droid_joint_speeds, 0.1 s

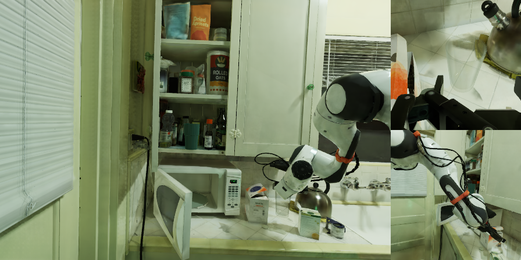R joints 7 12 -35 -124 -138 166 -27, 588 -307 180, 63 -58 -51, -68 -73 0, 88. Camera -80 524 511, 91 -41 -4, -41 -91 4

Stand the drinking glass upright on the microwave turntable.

[-0.05, 0.05, 0.04, 0.06, 0.06, 0.02, -0.06, 0.00]
